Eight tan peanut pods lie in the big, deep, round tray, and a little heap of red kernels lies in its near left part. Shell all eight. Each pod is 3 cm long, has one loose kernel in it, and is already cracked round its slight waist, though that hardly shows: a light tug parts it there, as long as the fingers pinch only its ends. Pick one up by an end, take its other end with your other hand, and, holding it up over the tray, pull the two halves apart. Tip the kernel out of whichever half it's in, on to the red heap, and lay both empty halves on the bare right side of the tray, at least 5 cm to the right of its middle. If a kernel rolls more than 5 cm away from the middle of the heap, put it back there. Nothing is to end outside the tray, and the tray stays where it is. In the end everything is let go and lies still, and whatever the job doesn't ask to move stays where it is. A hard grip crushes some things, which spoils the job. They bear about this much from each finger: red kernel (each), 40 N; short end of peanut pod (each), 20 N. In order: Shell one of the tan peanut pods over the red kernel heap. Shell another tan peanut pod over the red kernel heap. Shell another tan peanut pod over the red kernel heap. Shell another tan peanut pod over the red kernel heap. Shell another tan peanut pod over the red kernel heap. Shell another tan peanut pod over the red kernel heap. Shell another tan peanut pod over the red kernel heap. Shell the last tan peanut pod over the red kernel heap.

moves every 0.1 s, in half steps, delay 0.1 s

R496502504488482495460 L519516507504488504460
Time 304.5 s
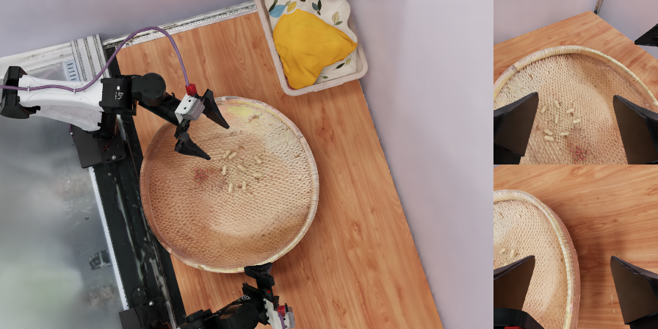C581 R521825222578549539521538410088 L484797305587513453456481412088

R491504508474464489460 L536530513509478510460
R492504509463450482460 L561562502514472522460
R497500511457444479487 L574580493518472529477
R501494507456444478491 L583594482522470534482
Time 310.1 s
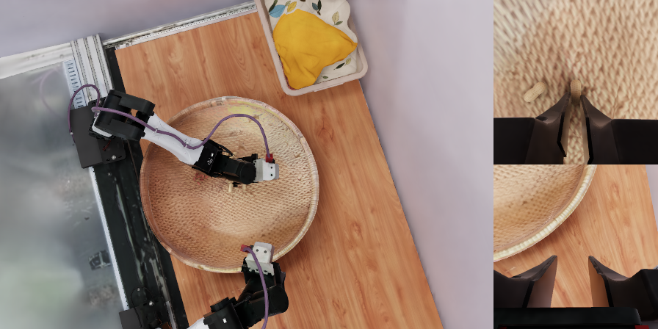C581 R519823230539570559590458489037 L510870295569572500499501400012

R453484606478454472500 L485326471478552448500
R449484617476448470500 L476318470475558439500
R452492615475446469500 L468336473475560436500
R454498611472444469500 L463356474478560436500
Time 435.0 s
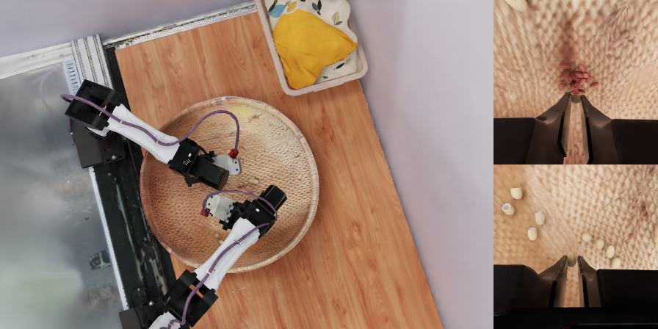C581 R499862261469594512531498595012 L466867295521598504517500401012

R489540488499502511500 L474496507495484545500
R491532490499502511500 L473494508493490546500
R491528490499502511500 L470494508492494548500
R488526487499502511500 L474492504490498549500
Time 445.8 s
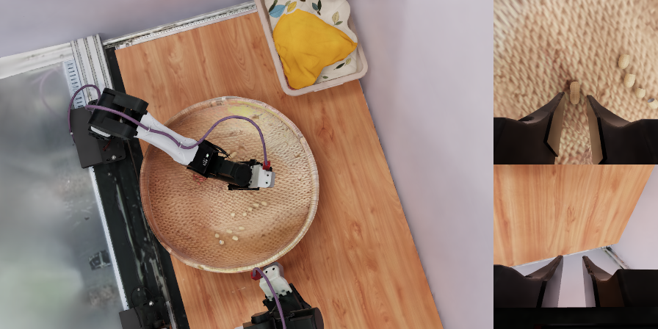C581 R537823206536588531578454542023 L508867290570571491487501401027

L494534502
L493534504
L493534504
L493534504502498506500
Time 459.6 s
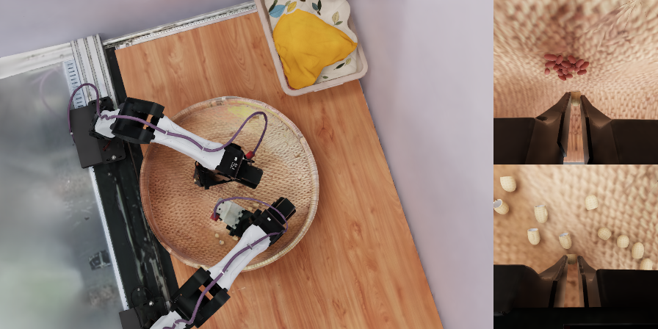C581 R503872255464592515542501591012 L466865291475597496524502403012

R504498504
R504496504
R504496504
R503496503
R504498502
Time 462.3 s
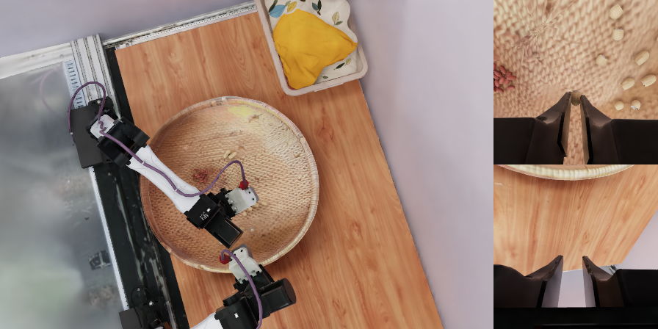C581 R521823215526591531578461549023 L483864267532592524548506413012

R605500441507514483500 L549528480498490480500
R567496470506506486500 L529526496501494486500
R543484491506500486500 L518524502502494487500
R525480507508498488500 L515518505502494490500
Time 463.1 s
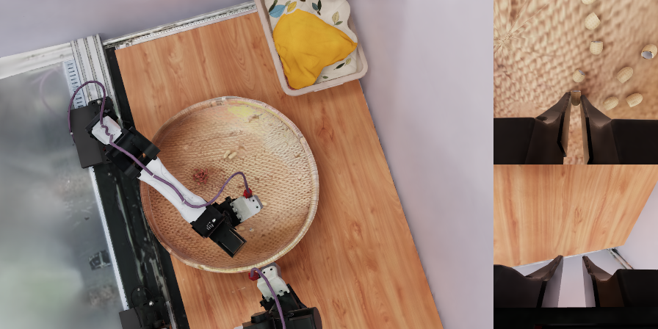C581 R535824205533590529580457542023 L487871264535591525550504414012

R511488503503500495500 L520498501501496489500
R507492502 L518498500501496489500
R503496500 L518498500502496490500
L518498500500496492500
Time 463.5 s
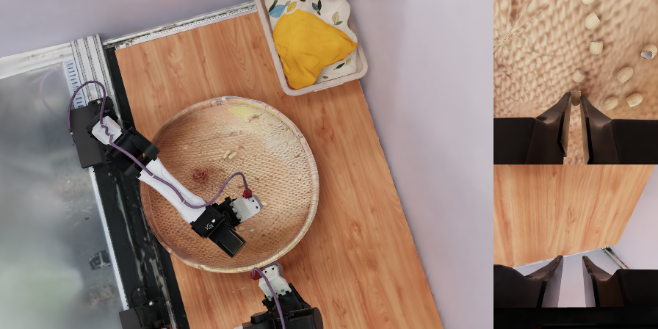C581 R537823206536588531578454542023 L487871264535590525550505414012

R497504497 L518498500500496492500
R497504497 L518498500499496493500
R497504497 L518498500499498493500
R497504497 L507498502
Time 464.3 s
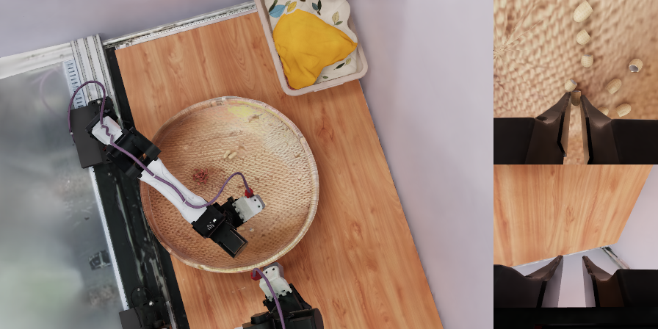C581 R537822206536588531578453541023 L491871264540588526553501415012

R497504500 L487500501502502506500
R497504500 L489500502
R497504500 L490498501
R497504500 L490498501
R497504500 L492498500
L496498496
L500498494
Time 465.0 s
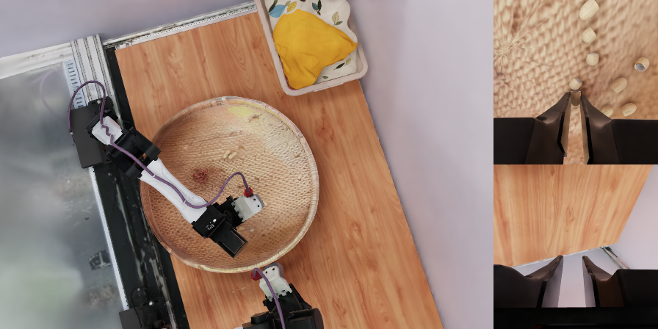C581 R537822206536588531578453541023 L489871265539588527553503415012

L502500493
L503498495
L503498495
L503498495
L503498495
L503498495
L503500495
L503500495
L497492500499500501516
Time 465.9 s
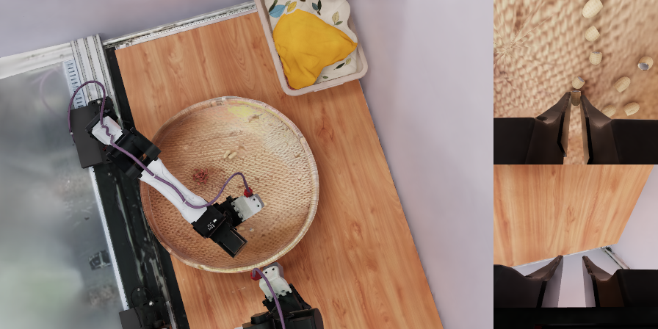C581 R537822206536588531578454541023 L489871265538588528553504415012

L494486505501500504516
L492466515504496502513
L493446525509492498500
L500422533512484489500
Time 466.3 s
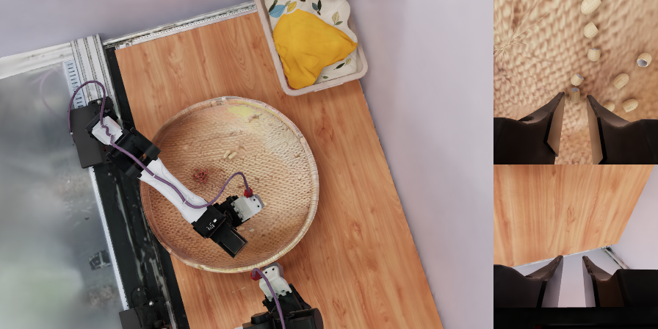C581 R537823206536588531578454541023 L488871264536589527552504415027

L508398539511478479500
L516390563513472470500
L518388586513468464500
L511410621516466464500
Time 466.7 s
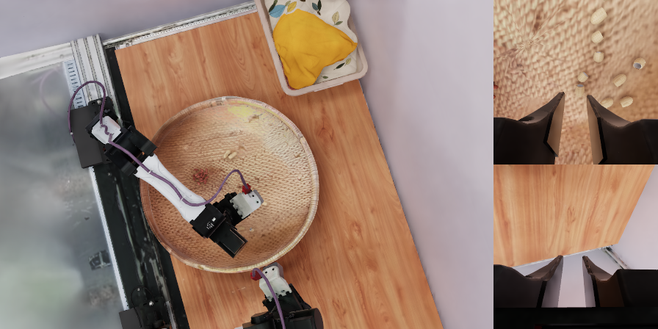C581 R537823206536588531578454541023 L489862267539587531558503419027

L504438652519464467500
L492478678521460473500
L492496678521460473500
L494512650520464474500
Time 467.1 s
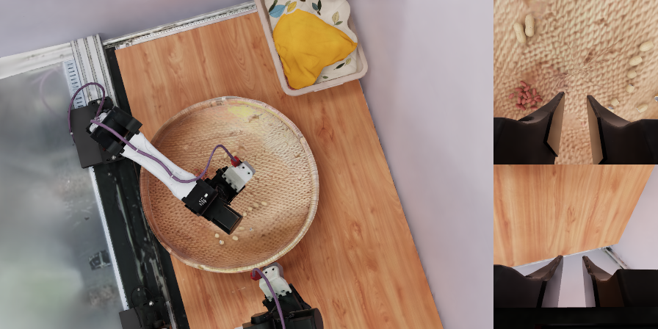C581 R537823206536588531578454541023 L487856287541581543570503429027

L497518620518470476500
L501520582515478478500
L496522562514484485500
L502506541511490485500
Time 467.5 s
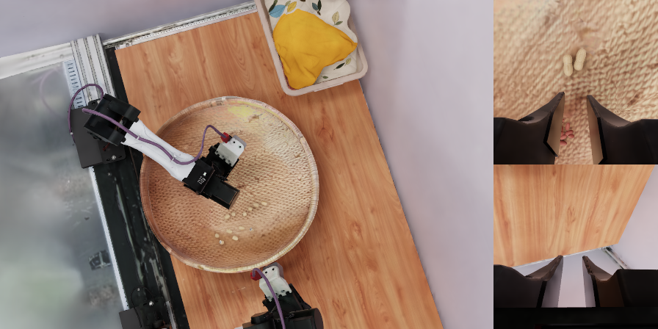C581 R537823206536588531578454541023 L484863303537576554579505438027

L505492530509492486500
L507484523508494488500
L504482523508494488500
L503482524509494489500
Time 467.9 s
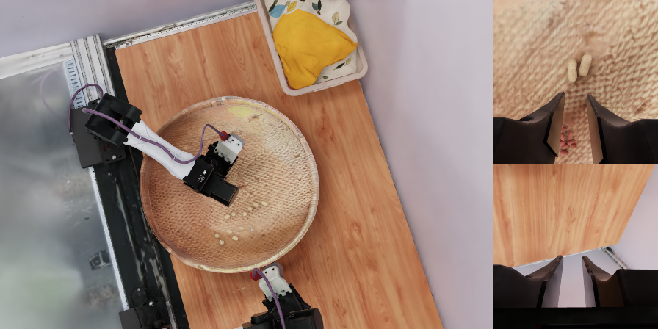C581 R537823206536588531578454541023 L484865305538575554579504439027

L503482524509494489500
L500482521508494491500
L502486517505496493500
L501492510
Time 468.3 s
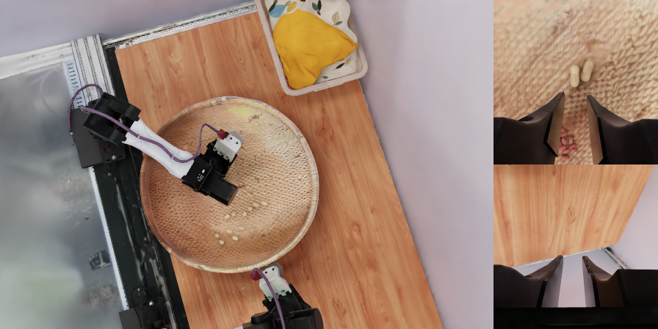C581 R537823206536588531578454541023 L485863307539572557581503441027

L500498506
L499504499
L497504497
L497504497
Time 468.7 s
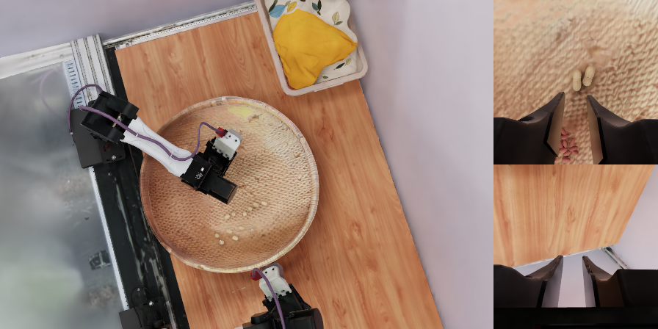C581 R537823206536588531578454541023 L485862308540571558581502442027

L497504497
L499504499
L500504497
L499504496
L499504496
L500504497
L505516493499500499500
L510530491497500497500
L506542495499502501500
L503552500
L504544507
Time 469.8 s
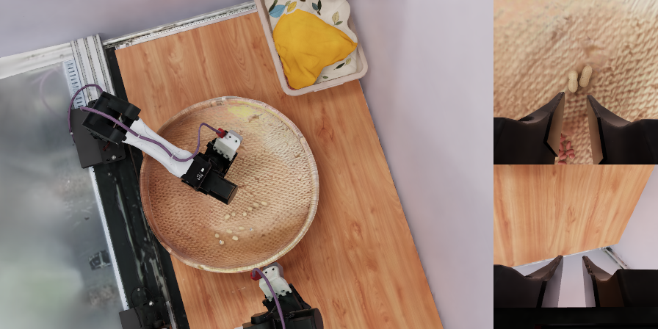C581 R537823206536588531578454541023 L486865307541571558581500442027

L509532513501500504500
L510522515
L508522515
L502520509501502507500
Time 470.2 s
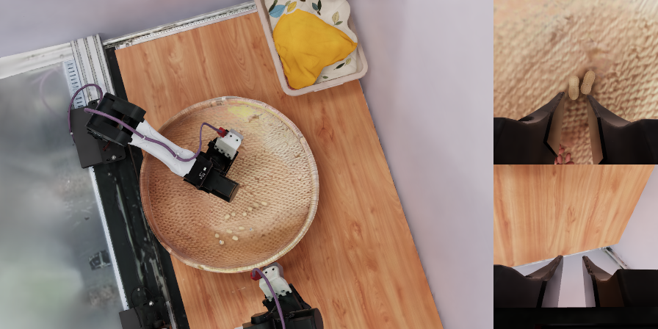C581 R537823206536588531578454541023 L487868309541570558582500443027

L497518505501502507500
L497516503501502507500
L496516504501502507500
L496516504501502507500
L496516504502502509500
L496516504501502507500
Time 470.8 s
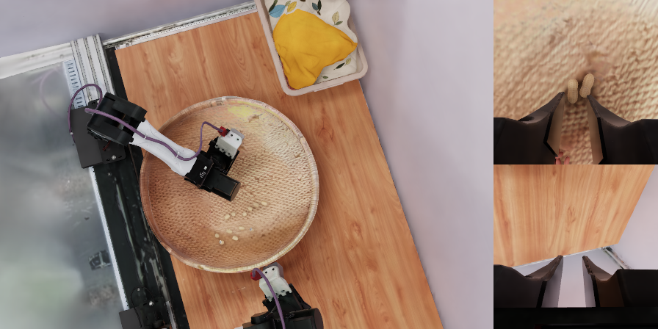C581 R537823206536588531578454541023 L487869309541570558582499443027

L496514504501502507500
L494512505501500507500
L493506504
L493502501
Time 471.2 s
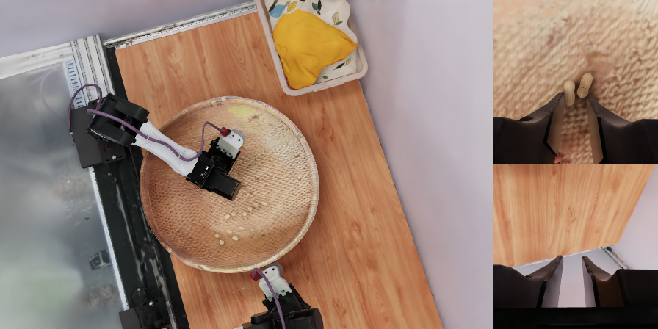C581 R537823206536588531578454541023 L488870310540571558582501442027

L493502501
L494502502
L494502502
L494502502
L494502502
L496502501
L496502501
L496502501
L496502501
L496502501
L496502501
L496502501
L496502501
L496502501
L493500498
L490498495
L488496495
L483496496
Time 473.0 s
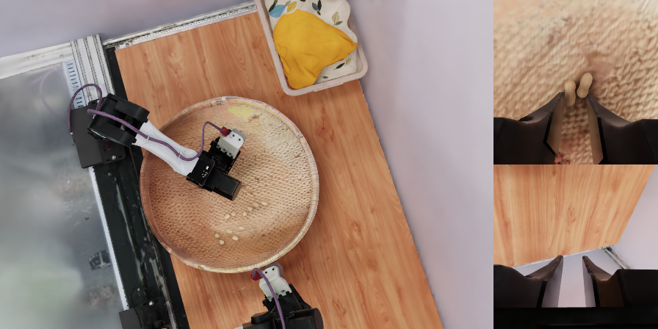C581 R537823206536588531578454541023 L487870310540571558582501443027

L479496500
L474496504
L477498507
L478498511
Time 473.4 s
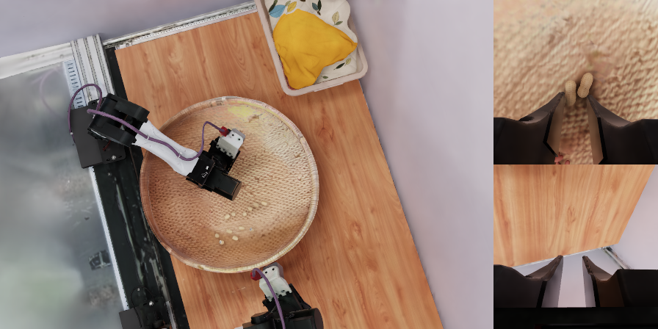C581 R537823206536588531578454541023 L487870310540571558582500443027

L484498512
L488498511
L488500508
L490502506
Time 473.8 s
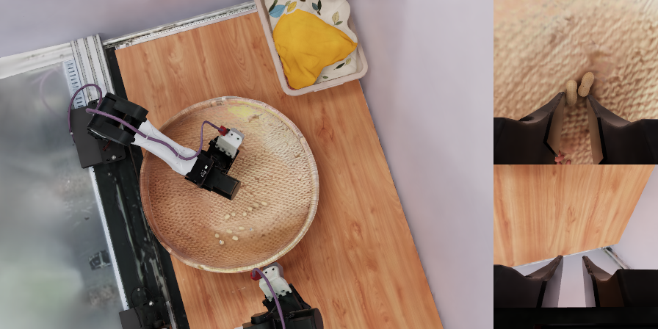C581 R537823206536588531578454541023 L487870310540571558582500443027

L490502506
L490502506
L490502506
L490502506
L490502506
L490502506
L490502506
L490502506
L490502506
L490502506
L490502506
L490502506
L490502506
L486502502
L483500499
L480500499
L476500500
L476500500
L476500503503504503500
L478502506
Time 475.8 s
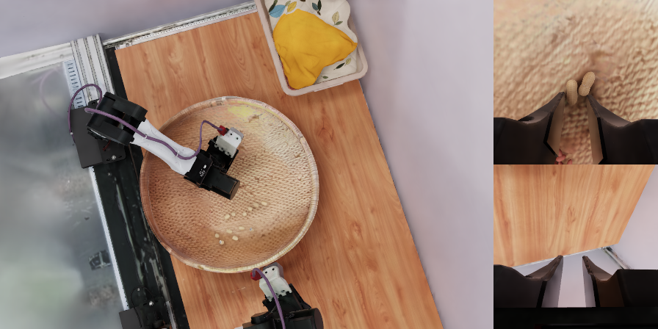C581 R537823206536588531578454541023 L487870310541571557582499443027

L481502509504502504500
L487504509505502506500
L490506509504502507500
L490506509504502507500
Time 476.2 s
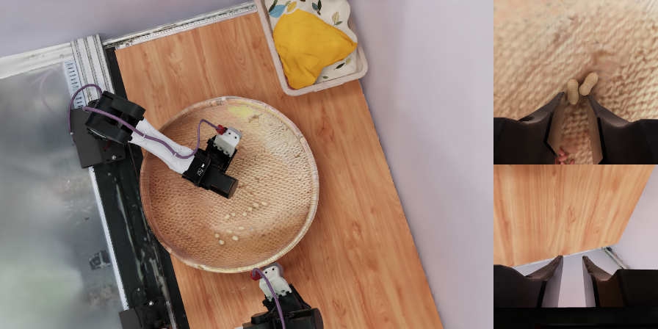C581 R537823206536588531578454541023 L486870310541571557582498443027

L490506509505502506500
L490506509505500506500
L490506509505500506500
L490506509505500506500
L490506509505500506500
L490506509504500504500
L491506508504500504500
L491506508504500504500
L491506508504500504500
L491506508504500504500
L491506508504500504500
L491506508504500504500
R500498500500500500513 L491506508504500504482
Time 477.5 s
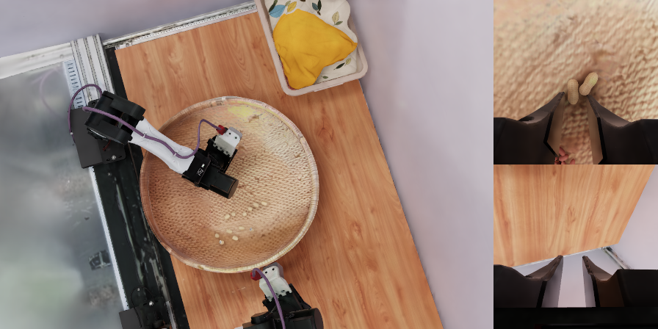C581 R537823206536588531578454541023 L486870310541571557582499442027

R500498500500500500513 L491506508504500504482
R500500500500500500509 L495504507503500503488
L500498500
hold
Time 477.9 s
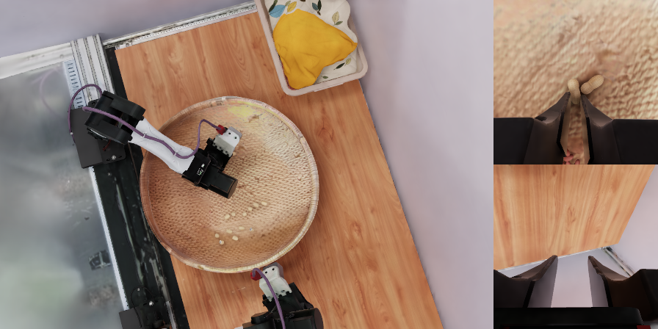C581 R537823206536588531578454541036 L485870311540571558581501442012

hold
R494498511 L512478495501506499500
R488496519500500497500 L525456489502514496500
R475494541500498497500 L531428481502530487500
R462492563500496497500 L539400471500544473500
R450480588502490493500 L546376456494558457500
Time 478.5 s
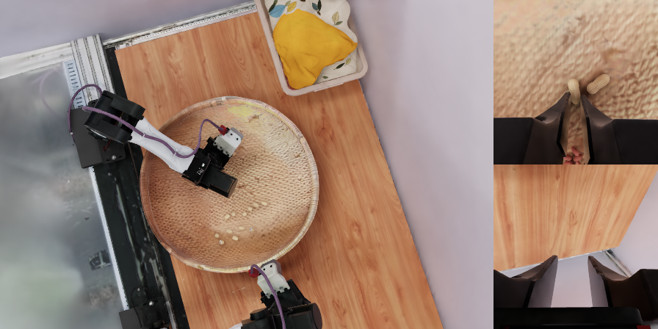C581 R535825209533589530578456544036 L482870313539571558577510437012

R442470600503488489500 L565352437485566438500
R434468607505486488500 L581346417480572429500
R434470610506484486500 L586348407477574426500
R435474611505482488500 L584352399477576426500
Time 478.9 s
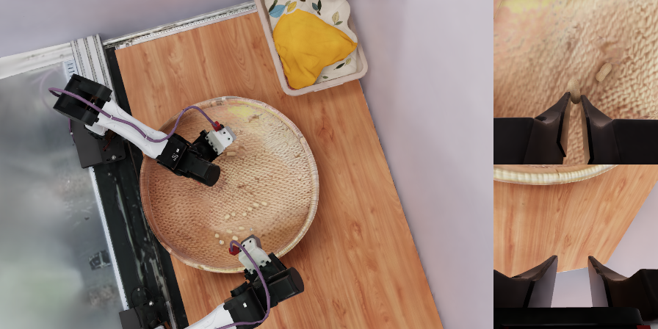C581 R525824226530589534571455554036 L480860314558568545557506418012

R438476611505482488500 L580352394478578424500
R440476613506478489500 L577346391476580422500
R441476614508476488500 L573340389474580419500
R445478619508472488500 L570336389472582418500
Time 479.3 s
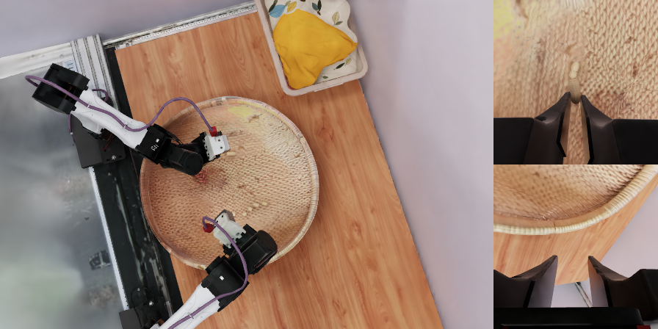C581 R513823244527588538560454565036 L482854307578560518525497403012

R447480627508470488500 L564332395472582415500
R450482633509464486500 L558330400472580415500
R448482634511458485500 L551324401473582412500
R453486625511454485500 L545322403474584411500
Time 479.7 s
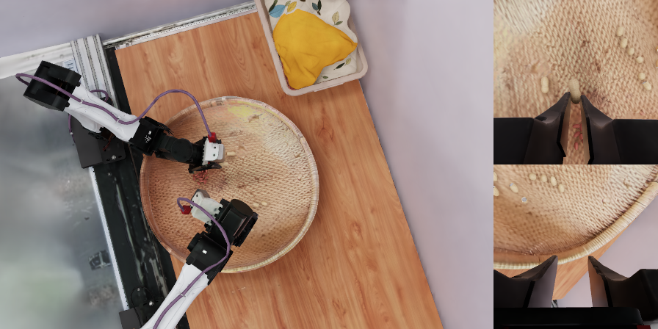C581 R502824262521588543545453576036 L485851299586549486490490401012

R456486616511452485500 L536320409474584408500
R470488596509456486500 L532332421477580411500
R477490579511460488500 L527348431478578415500
R487490560510466491500 L524366446482568422500
